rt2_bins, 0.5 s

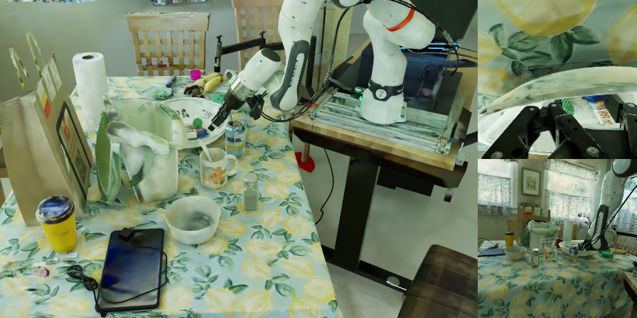R 349 -514 42, 20 -55 -81, 94 33 0, 54. Camera 1551 262 830, -73 -41 -55, -49 87 1

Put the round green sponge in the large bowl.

0 97 133 161 123 126 93 98
